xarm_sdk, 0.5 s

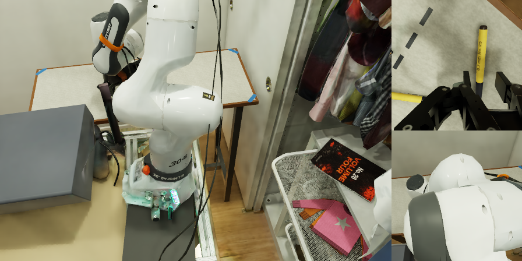R 425 225 -7, -1 0 -100, -69 73 1, 38. Camera -564 -47 932, 65 -2 -76, -3 -100 0
arm.set_servo_cartesian([425.1, 224.5, -6.7, 179.6, -0.2, -136.6])
arm.set_gripper_position(361)

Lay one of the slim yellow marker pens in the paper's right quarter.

arm.set_servo_cartesian([425.4, 225.5, -19.3, 179.7, 0.0, -136.6])
